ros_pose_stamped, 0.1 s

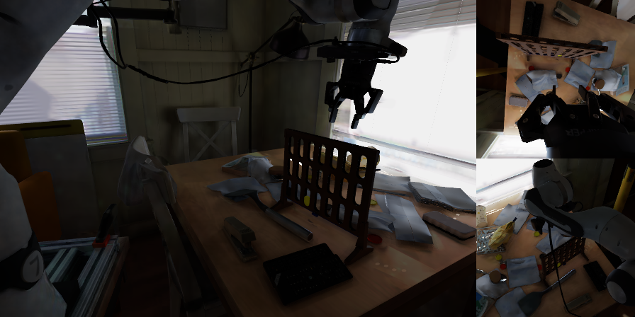R 659 301 266, -15 3 -99, -47 88 10, 60. Camera 277 -326 392, 16 94 -31, 99 -16 0
pose: {position: {x: 0.6593, y: 0.3010, z: 0.2664}, orientation: {x: 0.247, y: -0.966, z: -0.035, w: 0.071}}
gripper: {position: 0.0604}

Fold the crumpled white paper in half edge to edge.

pose: {position: {x: 0.6745, y: 0.3101, z: 0.2324}, orientation: {x: 0.264, y: -0.962, z: -0.031, w: 0.066}}
gripper: {position: 0.0550}
